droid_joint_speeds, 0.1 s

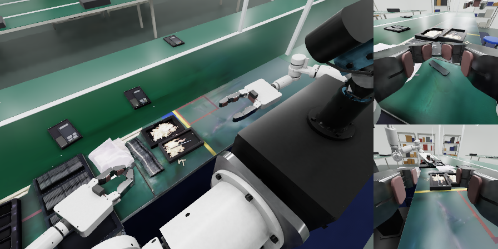R joints 112 -36 57 81 144 -71 80, 389 -238 149, 14 98 -12, 99 -14 0, 101. L joints -77 -71 62 -110 -95 89 72, 442 306 65, 40 -87 -30, -91 -41 -1, 20. Camera -24 318 832, 52 -38 -76, -59 -81 -1

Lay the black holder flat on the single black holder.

[0.00, 0.00, 0.00, 0.00, 0.00, 0.00, 0.00, 0.00, -0.07, -0.04, -0.01, -0.04, 0.02, 0.07, -0.02, 0.81]
